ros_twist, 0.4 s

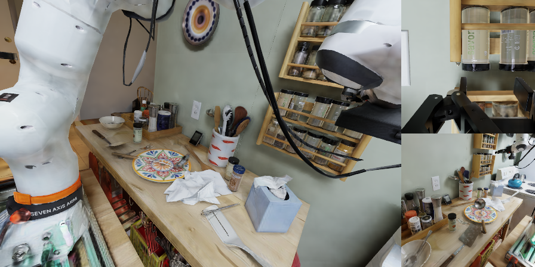R 659 -448 451, 96 12 -26, -13 99 0, 60. Camera -8 -447 465, 69 62 -37, 71 -68 18

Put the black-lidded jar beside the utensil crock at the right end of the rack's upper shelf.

twist: {linear: {x: 0.000, y: -0.001, z: -0.001}, angular: {x: 0.00, y: 0.00, z: 0.00}}
gripper: {position: 0.060}
